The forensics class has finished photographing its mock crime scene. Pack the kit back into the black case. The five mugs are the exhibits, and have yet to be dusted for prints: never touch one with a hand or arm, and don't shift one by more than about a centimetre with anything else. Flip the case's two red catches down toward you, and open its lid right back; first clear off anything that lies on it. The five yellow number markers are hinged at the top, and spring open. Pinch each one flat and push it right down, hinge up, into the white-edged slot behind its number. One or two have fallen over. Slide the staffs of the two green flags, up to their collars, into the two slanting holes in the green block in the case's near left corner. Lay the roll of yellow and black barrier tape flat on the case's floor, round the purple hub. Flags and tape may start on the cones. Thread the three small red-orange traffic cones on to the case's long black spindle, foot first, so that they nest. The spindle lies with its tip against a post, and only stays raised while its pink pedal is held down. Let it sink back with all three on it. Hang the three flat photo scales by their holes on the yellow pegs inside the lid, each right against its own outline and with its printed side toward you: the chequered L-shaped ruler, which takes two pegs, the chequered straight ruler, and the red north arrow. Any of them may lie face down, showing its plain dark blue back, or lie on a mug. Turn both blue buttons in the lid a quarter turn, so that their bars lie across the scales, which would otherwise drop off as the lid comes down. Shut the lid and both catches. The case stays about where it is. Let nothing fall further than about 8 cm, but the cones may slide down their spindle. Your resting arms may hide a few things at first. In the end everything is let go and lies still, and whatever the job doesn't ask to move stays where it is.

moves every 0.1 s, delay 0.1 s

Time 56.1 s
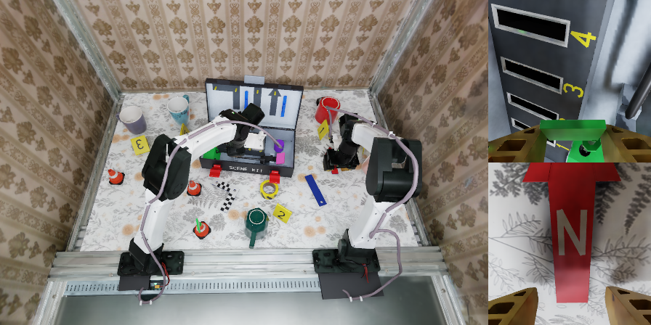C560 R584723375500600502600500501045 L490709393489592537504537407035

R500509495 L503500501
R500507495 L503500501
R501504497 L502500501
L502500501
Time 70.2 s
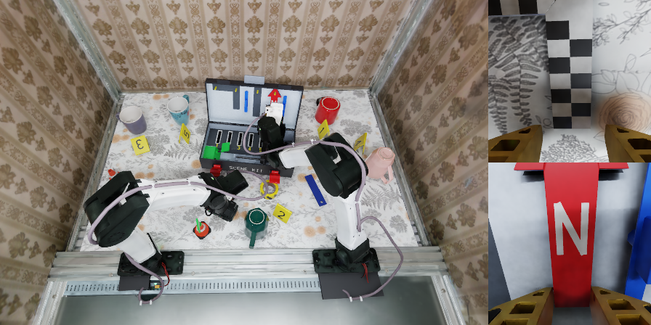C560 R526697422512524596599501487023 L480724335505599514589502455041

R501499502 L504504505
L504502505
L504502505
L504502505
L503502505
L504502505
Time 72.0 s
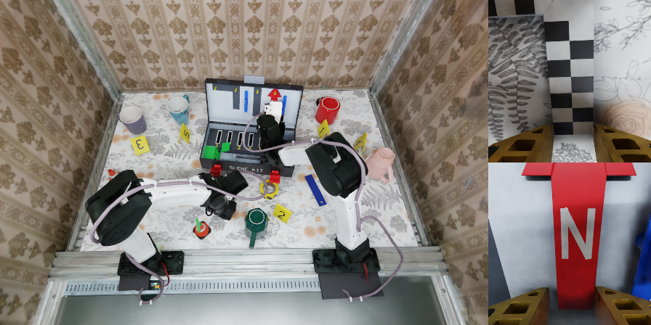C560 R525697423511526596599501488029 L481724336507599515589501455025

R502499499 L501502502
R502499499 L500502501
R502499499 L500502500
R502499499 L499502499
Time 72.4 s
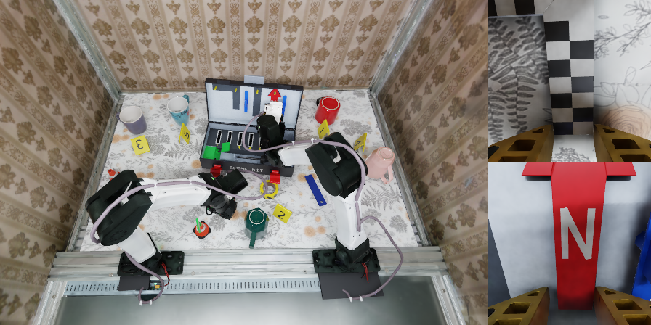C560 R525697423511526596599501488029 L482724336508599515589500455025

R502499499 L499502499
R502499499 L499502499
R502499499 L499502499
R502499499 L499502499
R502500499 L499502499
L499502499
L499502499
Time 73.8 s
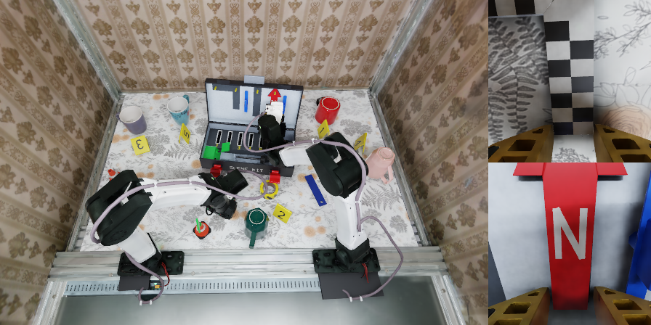C560 R526697423512525596599501488029 L482724336508599515589500455025

L499502499
L499502499
L499502499
L499502499
R497497488 L499501499500500500514
R495494477 L500499500500500500510
R496489465 L500499499500500500507
R492483459500499500500
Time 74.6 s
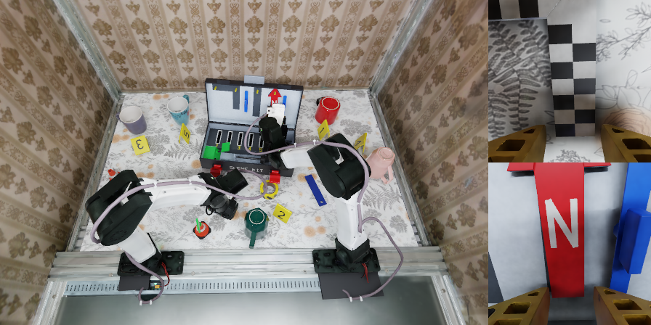C560 R527696418513526596599500487029 L482724337508598516590500456036

R492487470
R503491471495498498500 L501498501
R513498470489497494500 L502498503499499499500
R521502463483494491500 L502497504
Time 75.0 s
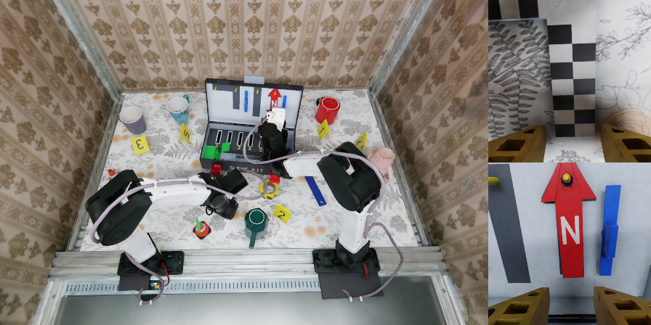C560 R527689408511525596599501489029 L482724337508598516590500456036

R521502462480492490500 L503496505499498499500
R521508463477490489500 L503496505
R522517462474489488500 L503497505
R526526460471488487500 L503497504
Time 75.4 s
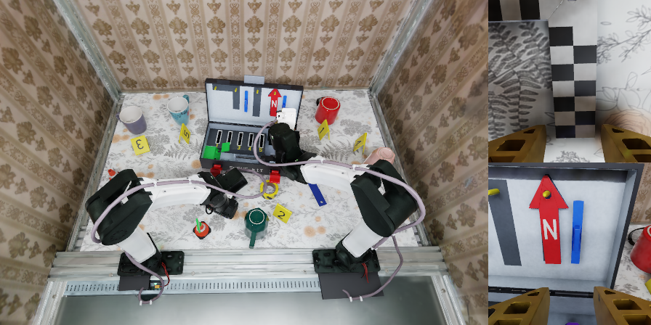C560 R534680398506533594600496495029 L482724337509598515590499456036

R527531457469487487500 L502497504
R526537454468486488510 L502497504
R525541453468486489510 L502497504
R521542457471487490506 L502497504
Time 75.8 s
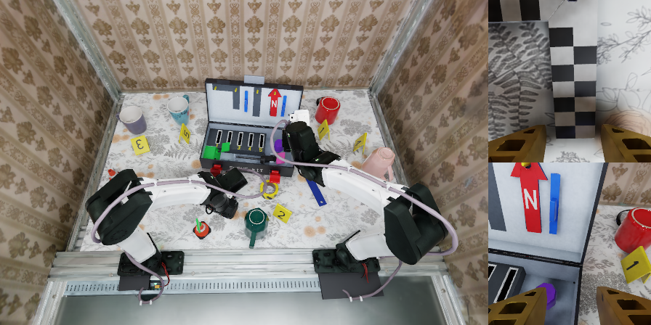C560 R543681388502550586599490504038 L482724337509598515590499456036

R520545457471488492500 L502498504
R520546456472488494500 L502499504
R521545455472488495500 L502500504
R521545455473488498505 L502500504
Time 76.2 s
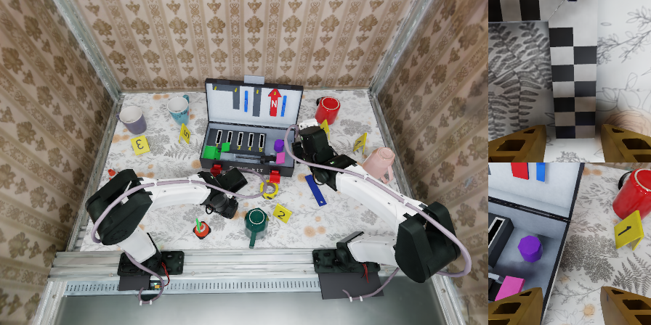C560 R551689378499566575598487513038 L482724337509598515590499456036

R517543457475488500505 L502501504
R514541460477488501500 L502501504
R507535465480489501500 L502502504
R504529469483490502500 L502502504
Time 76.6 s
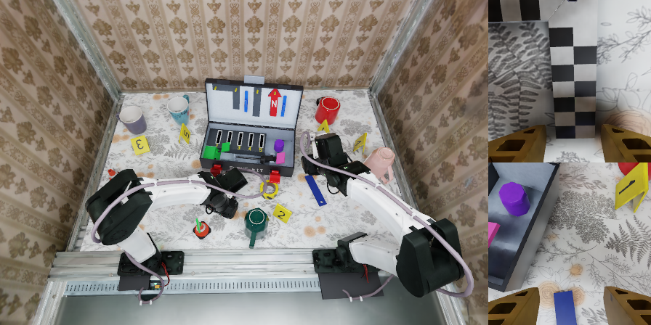C560 R559698370495576564597489520043 L482724337509598515590499456036

R502525472485491503500 L502501504
R503523474486492503500 L502501504
R502521476487493503500 L502501504
R500519478488493503500 L502501504
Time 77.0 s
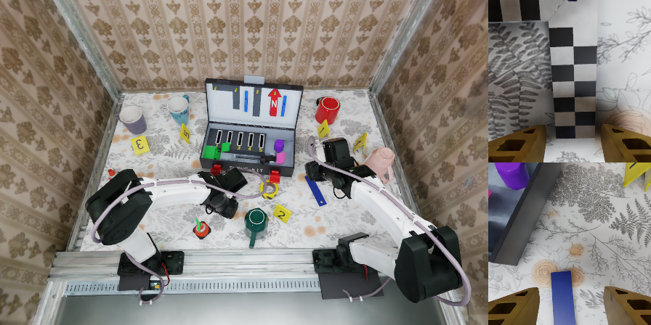C560 R561702366491580559597493524043 L482724337509598515590499456036

R500518479488494502500 L502501504
R500517480489494502500 L502502504
R500517479489494503500 L502501504
R500518479489495503500 L502502504
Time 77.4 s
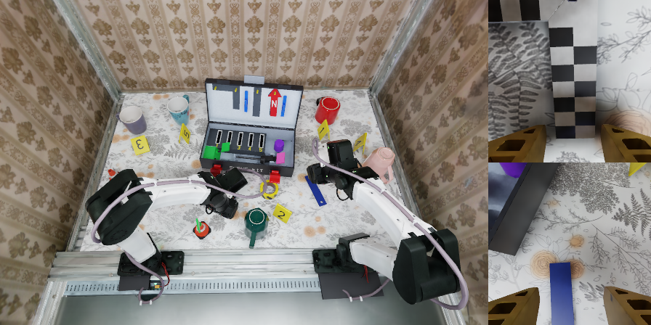C560 R562703365489582557596495526043 L482724337509598515590499456036

R498516481489495502500 L502502504
R496513483490495502500 L502501504
R496512484491496502500 L502501504500499500482
R496512485491496502500 L502501504500499500482
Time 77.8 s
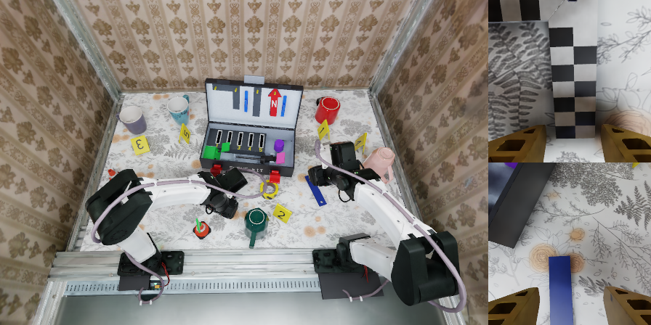C560 R563704363487582556596496528043 L481724338508598516590500457028

R496512485491497502500 L504501502500499499490
R497512485491497501500 L505501501500500499492
R498511487492497501500 L505501501500500499492
R499509490493498500500 L505501501500499499492
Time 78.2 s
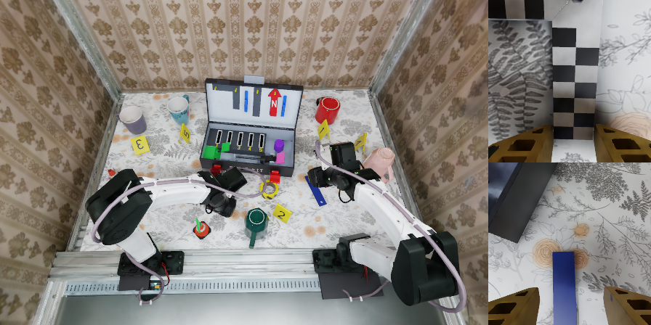C560 R562706361485584552595498530043 L481724338508598516590500457026

R499507493495499500500 L505501501
R499505496497500500500 L505501502
R499502499 L505501502
L505501501
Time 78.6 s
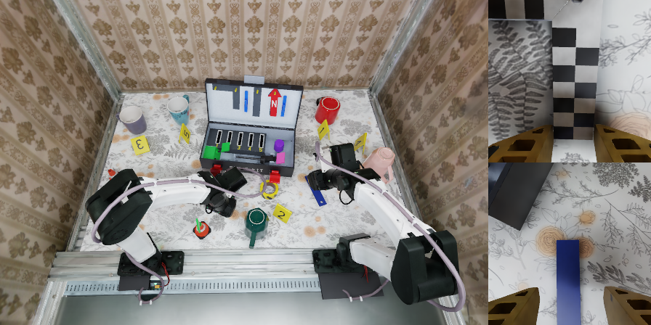C560 R562707359485586549595499531043 L481724338508598516590500457026

L505501501
L505501501
L505501502
L505501502
L505501501
L505501502
L505501502
L505501502
L505501501
L505501501
L505501502
L505501501
L505501502
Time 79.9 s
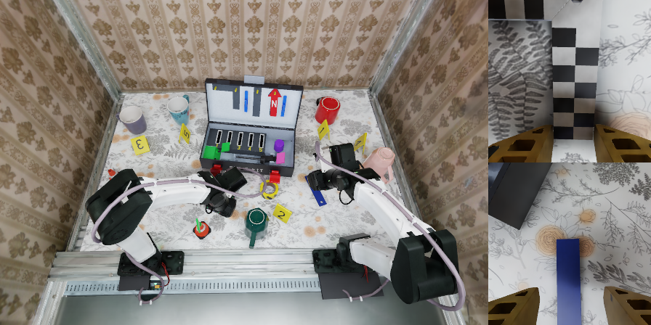C560 R562707359485586548595500530043 L481724338508598516590500457026

L504495499
L504488497
L502483488
L499478480
L498469477
L495461478
L489452483501498499490
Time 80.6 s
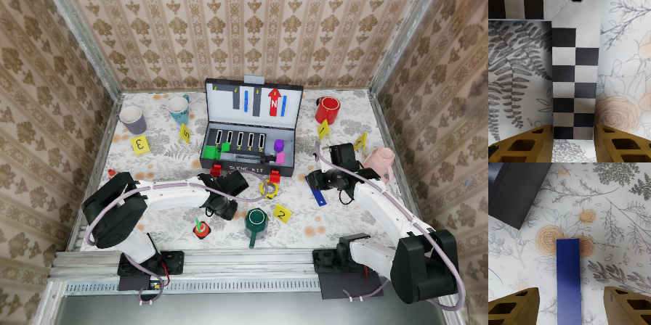C560 R562707359485586548595500530043 L482720333510598516590498456026

L486446487503498498490
L480436490509498495490
L475429492514498492490
L470430494516498492490
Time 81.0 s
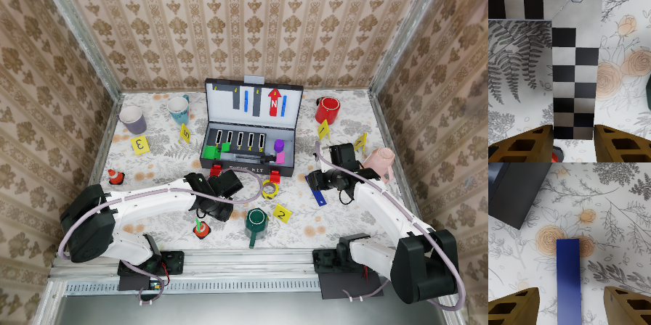C560 R562707359485586548595500530043 L479707330516597520589495455026

L468436498517497493490
L472447507518496494490
L478453515519496493490
L487459530521495491490
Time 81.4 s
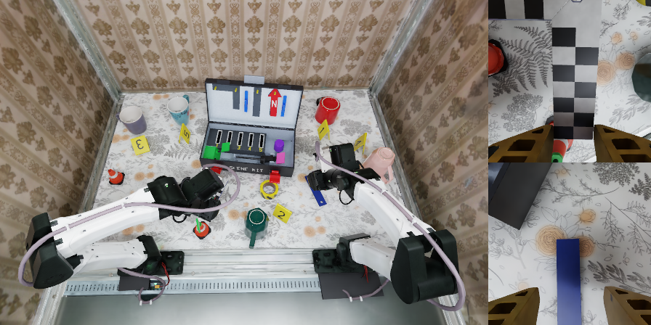C560 R562707359485586548595500530043 L472693330523591534590493456026

L493463540524495490490
L497470535520496491490
L504476538521498490490
L508478542522498489490
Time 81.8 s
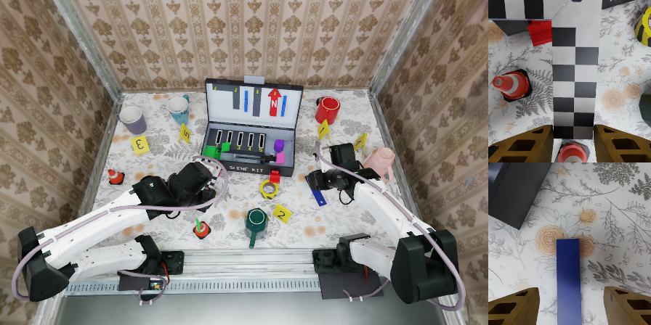C560 R562707359485586548595500530043 L470689339527584547591494459026

L507478535519498490490
L511476538520498490490
L514476543521497489490
L514481549522496490490
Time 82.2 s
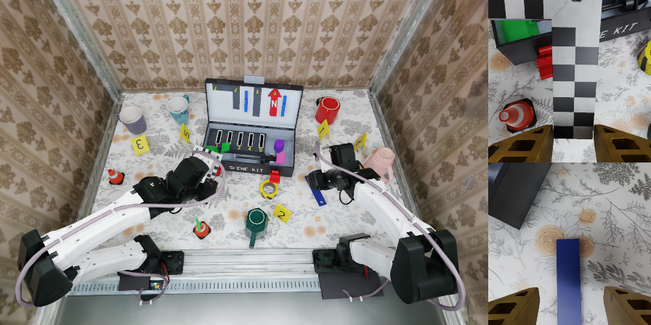C560 R562707359485586548595500530043 L472689348531576558591493460026

L515483551522495490490
L517479551523495490490
L518475552524494489490
L518472552525494489490
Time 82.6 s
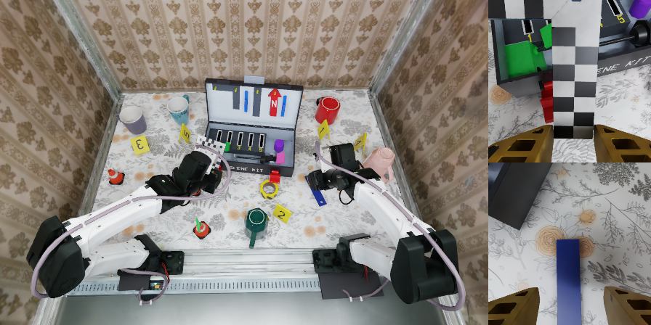C560 R562707360485586548595500530043 L475693361531567567592495462026

L516471552525493489490
L515471552525492490490
L514470552526492490490
L514469552526491490490
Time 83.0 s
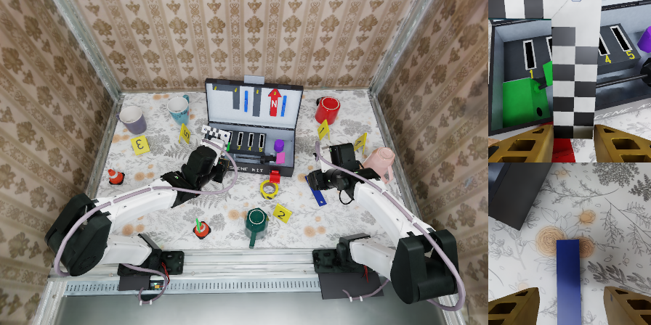C560 R562707360485586548595500530043 L480696374530556577594497465026

L513468553526491490490
L514466554527490489490
L515462557528489489490
L513454545525491489490
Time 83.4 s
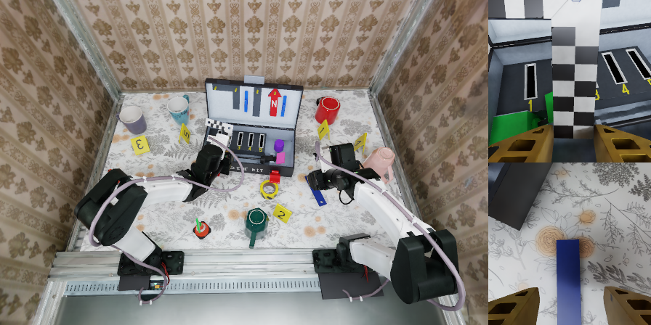C560 R562707360485586548595500530043 L483703386526546585596500471026

L514448548526490488490
L514447550527489488490
L512454548524490489490
L510461546522490491490
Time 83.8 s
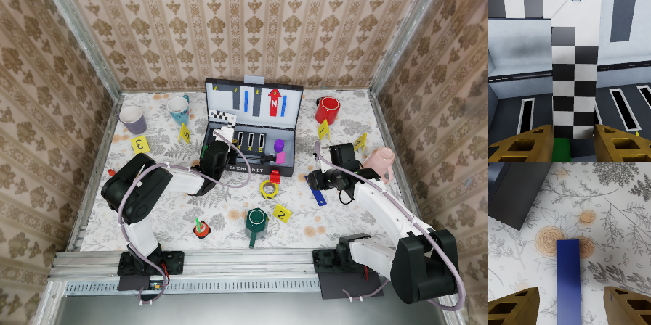C560 R562707360485586548595500530043 L487701398522532592597501477025

L508460543522490491490
L510458543522490491490
L507460533519491491490
L504461528516493492490
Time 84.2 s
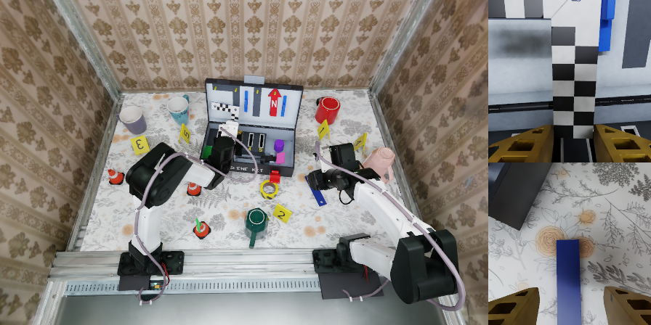C560 R562707360485586548595500530043 L490701408517521596598501482025

L502463525514494492490
L502465525512495493490
L502469522511495494490
L503471520510496494490
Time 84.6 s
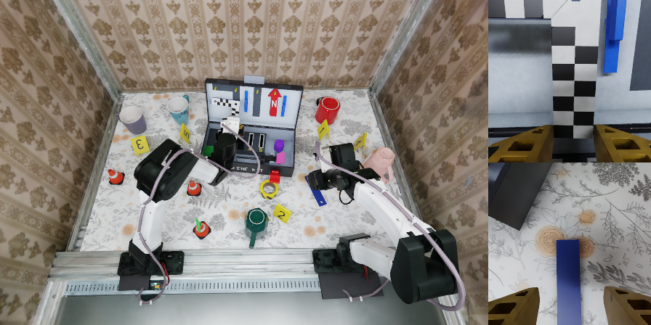C560 R562707360485586548595500530043 L490700413515516598599500485025

L503471517509496494490
L502471517509496494490
L502471517508497494490
L502472517508497495490
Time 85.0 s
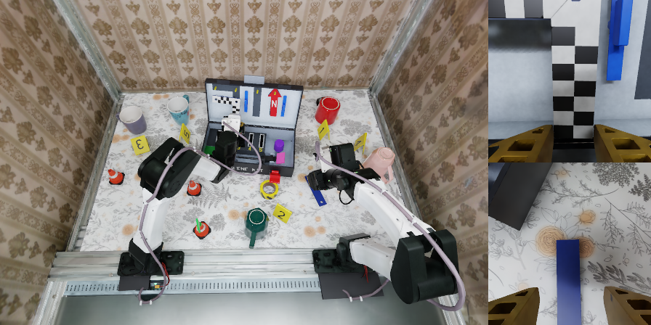C560 R562707360485586548595500530043 L491700416514515598599500486025

L501473514508497495490
L502474511507498495490
L503474509507498495490
L503472509507498495490
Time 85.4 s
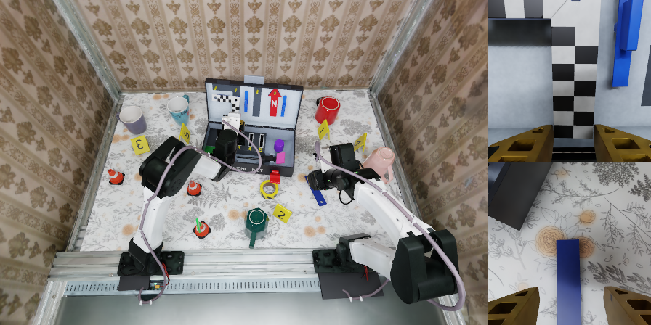C560 R562707360485586548595500530043 L491700417513514598599500487025

L503473509507498495490
L503473509507498495490
L502476507506498496490
L500484504504498497490
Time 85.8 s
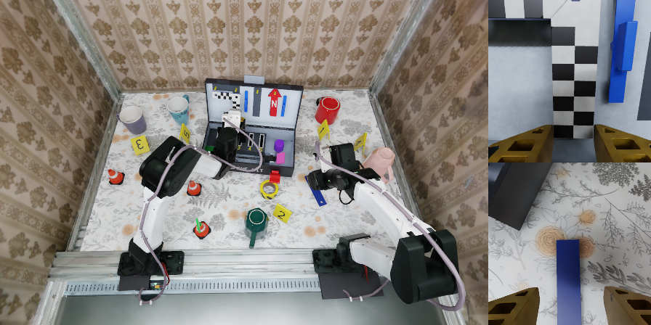C560 R562707360485586548595500530043 L492696419513510599599498487025

L499490502503499498490
L499493501
L499494500
L499496500
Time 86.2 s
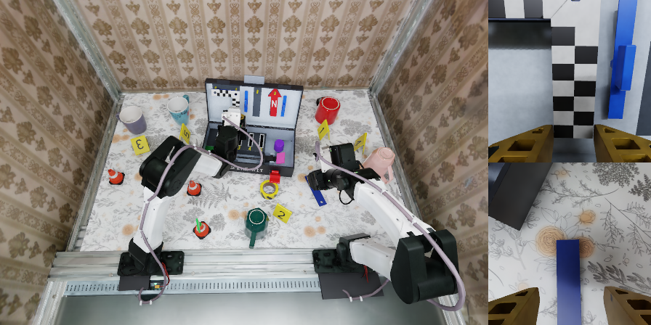C560 R562707360485586548595500530043 L491694419512508599599497488025

L500497500
L500498500
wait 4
L500500502
L500501505
L500501506
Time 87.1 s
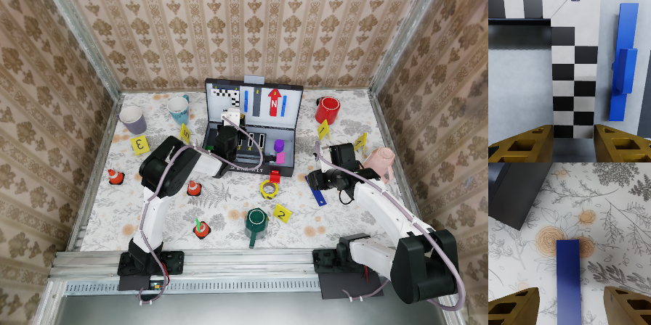C560 R562707360485586548595500530043 L491694420512507599599496488025

L501503506
L503506503
L504509501
L504510500
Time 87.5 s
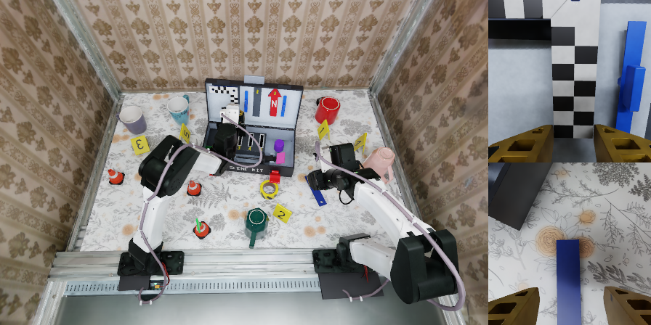C560 R562707360485586548595500530043 L490691421511505599599495489025

L504511500498501502490
L504511500498501502490
L503511500
L503510499
L503507499
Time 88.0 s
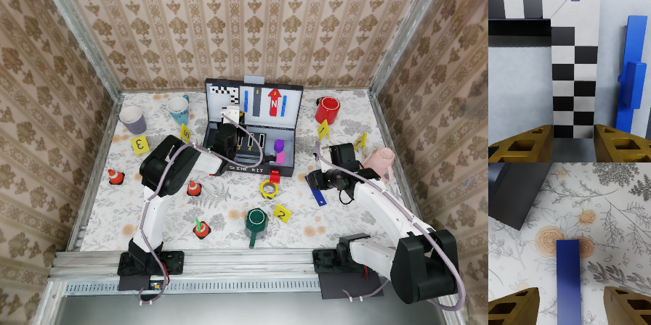C560 R562707360485586548595500530043 L491693422511506599599496489025

L502503499
L502502499
L501502499
hold
L500503501
L501504503
L501504504
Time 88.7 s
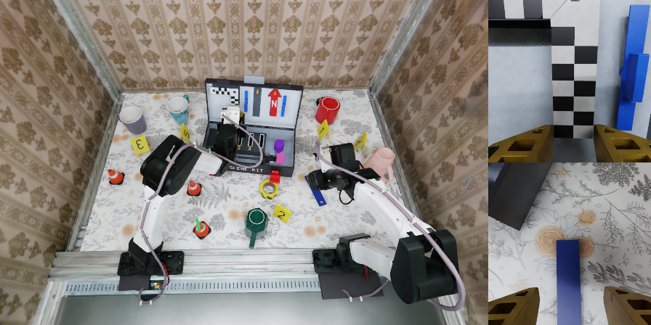C560 R562707360485586548595500530043 L491694422511507599599497489025

L501503503
L501502503
L501501503
L500501503
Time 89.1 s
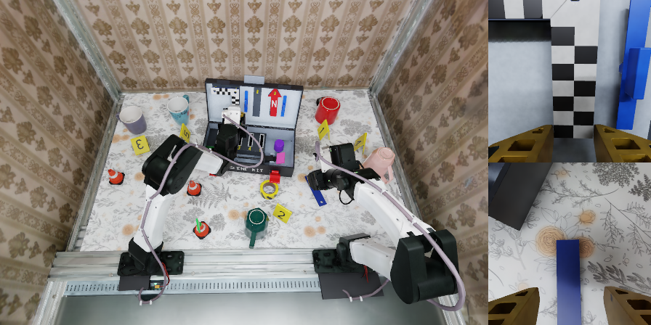C560 R562707360485586548595500530043 L491695423511507599599497489025

L500501502
L499502501
L499502501
L499502501
L499502501
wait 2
R498511506
R495522512
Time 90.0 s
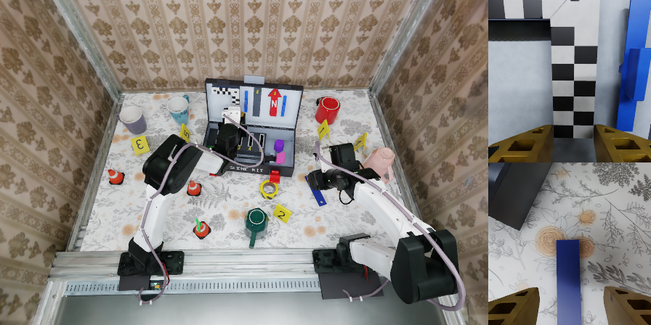C560 R562707360485586549595500530043 L491695423511507599599497489025

R493531515
R492533513
R493529510501499500500
R495519507
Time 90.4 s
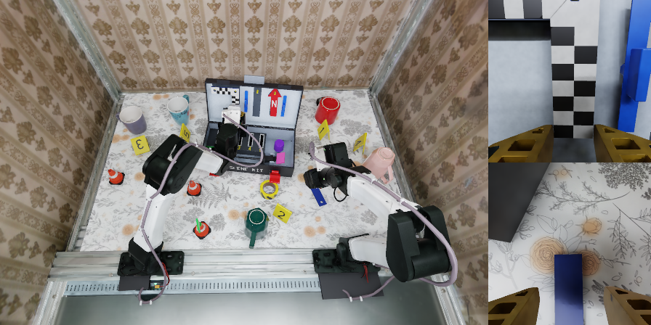C560 R560716365485587547595500531043 L491695423511507599599497489025

R496516506 L501501503
R497517503 L501502505499500501490
R497520500 L501502506
R498520498 L500502505
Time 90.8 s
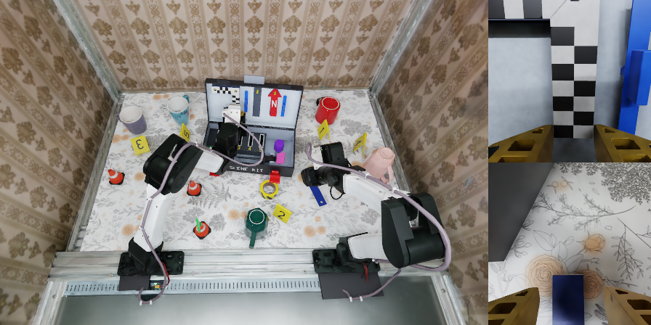C560 R559718369484585550595499531043 L492695424511507599599497489025

R498517497 L500502504
R498516497 L501501504
R498517496 L501501504499500501490
R499518495 L501501504
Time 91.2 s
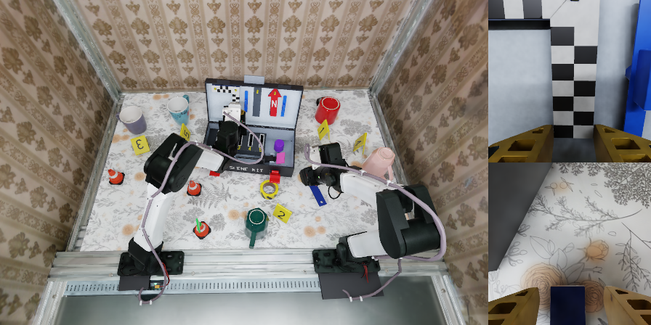C560 R559720371484585551595499531043 L492695426511508599599497489025

R499516493497500500500 L500501503
R500514492497500500500
R500512491497501500500
R500512490497500499500
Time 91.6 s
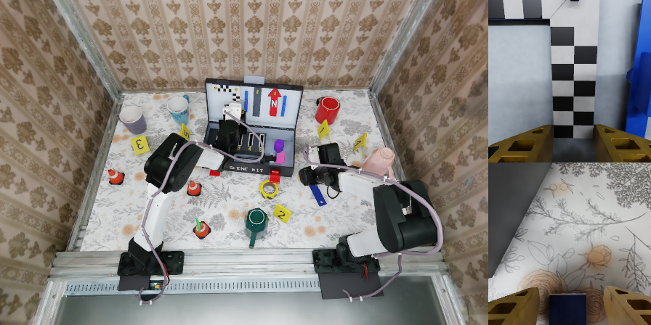C560 R558721371484585551595499531043 L492695426511508599599498489025

R500512490496500499500
R500512489496500499500
R501511491496500499500
R501507494
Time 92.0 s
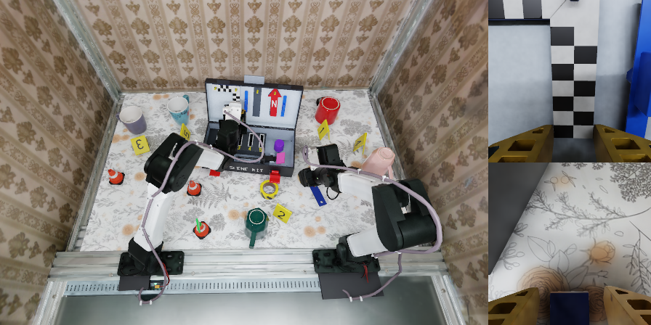C560 R558724369484586549595499532043 L492695426511508599599498489025

R500503497
hold
hold
hold
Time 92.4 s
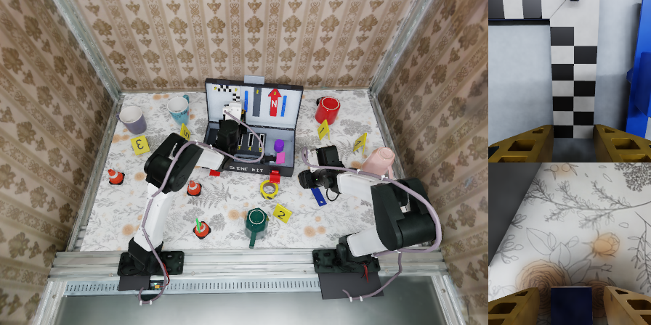C560 R558724369485586548595499531043 L492695426511508599599498489025

hold
R501501499500500500475 L500501500499500500514
R501501499500500500475 L500501500499500500506
R501500499500500500487
R501500499500500500492
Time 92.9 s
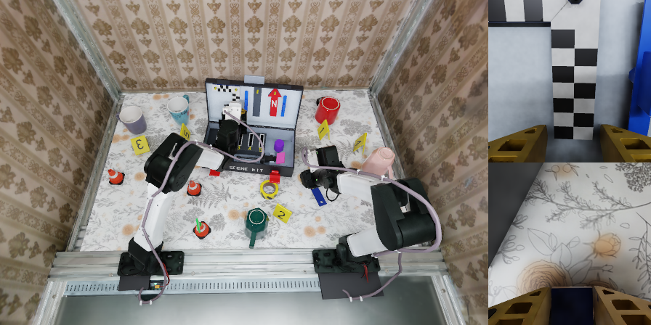C560 R558724369484586548595500531027 L492695427512508599599498489031

R501501499500500500492
R501501499500500500492
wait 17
R501500498
hold
hold
hold
hold
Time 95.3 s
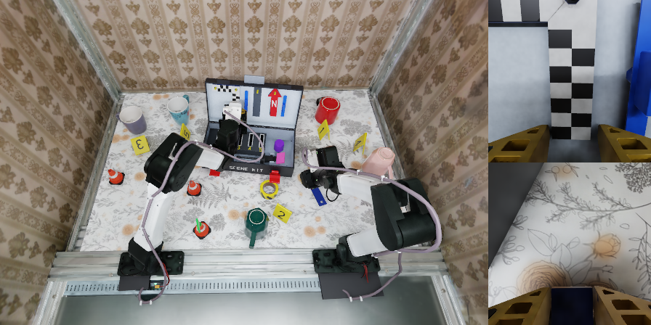C560 R558724369484586549595500531027 L492695427512508599599498489031

R501489498 L498500488
R500477498 L497499477
R498462499498501501490 L496498465
R495449504499501503490 L494489456502500499500
R495451509501502504490 L499470462506500496500
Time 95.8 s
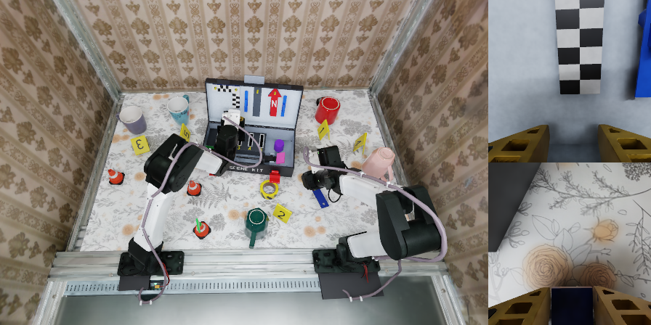C560 R559719367485587546595500531027 L489704420511517598599502488031

R490452505498504509490 L503458463509504496500
R485455499493505513490 L504450464511506496500
R483457499492505515490 L503450467512506496500
R478452499492506519490 L510441460514512498500
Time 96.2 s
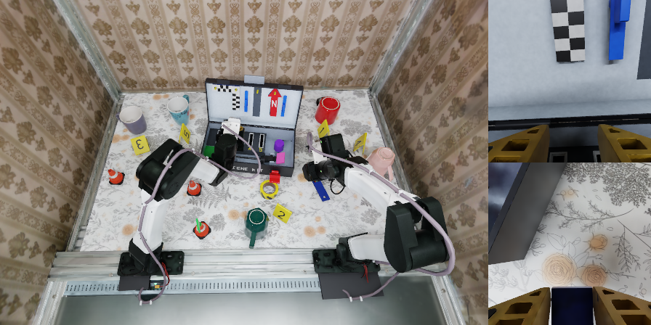C560 R556707368481588544596507527027 L489701410514518597599505485031

R475451496490507521490 L515435451516518500500
R480461497492506517490 L513443459514516500500
R481465497492505516490 L515442462515516499500
R481472496490505516490 L515446463515516499500
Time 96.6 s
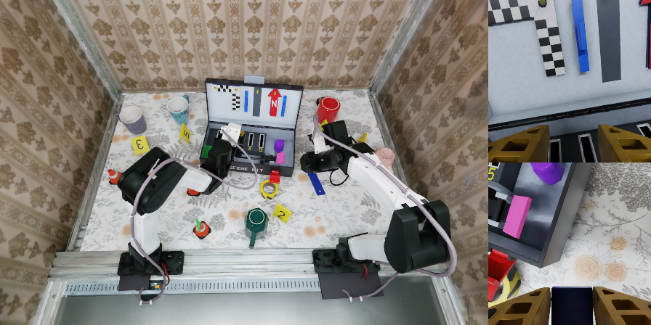C560 R552698367471588539595522520027 L492690400526513596596510473031

R480471497490506517490 L514452457514517501500
R479471500490507518490 L515449453515519501500
R478474499488507518490 L515448452515519501500
R479476499488506517490 L513454454514518502500
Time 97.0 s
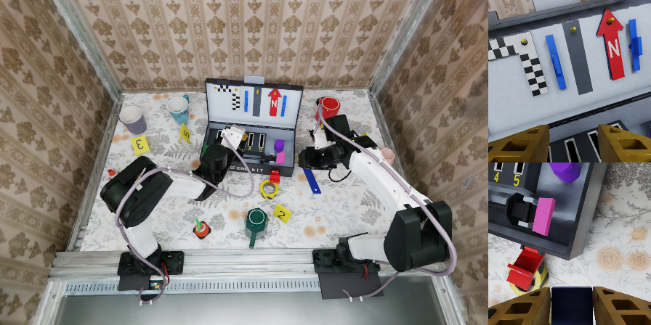C560 R547693366463587532593536511027 L495681389540508591590517459031

R478477499487506518490 L514459452514519503509
R477477499487507518490 L513465450514519504509
R479478499487507517490 L512470452512518505505
R478477499487507517490 L512470451513518504500
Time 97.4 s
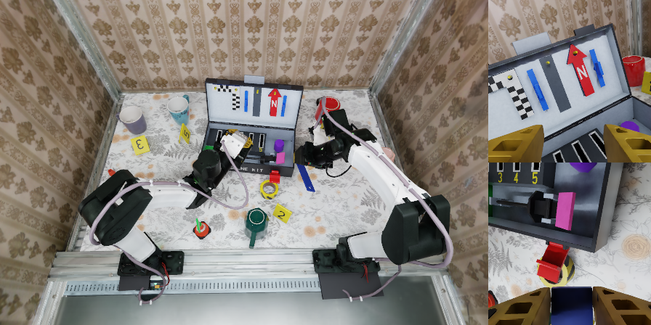C560 R543690365454585525588548500027 L499673378554503584581525447039

R477477499486507518490 L511470449514519504500
R478478500487506517490 L510475452513517504500
R477479499486506518490 L510477450514518504500
R475478499485506518490 L510477449515518503500
